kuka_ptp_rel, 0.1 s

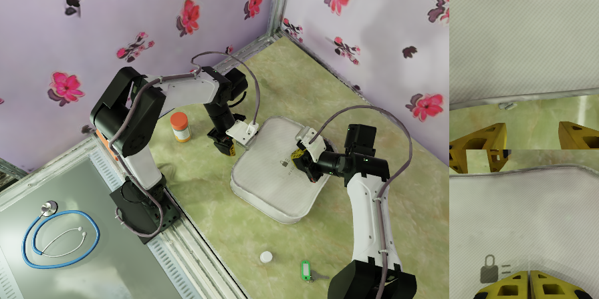R joints 37 142 126 -50 -44 -56, 377 125 101, -19 73 -66, 97 24 -1, 0. L joints 7 94 56 -53 32 87, 276 257 74, 6 -52 -85, -98 -19 5, 36. Camera 30 2 837, 25 32 -91, 78 -62 0

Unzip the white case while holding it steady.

L: PTP_REL {A1 -0.34, A2 -0.02, A3 -0.25, A4 0.79, A5 0.17, A6 -0.56}
L: GRIP(36.0)
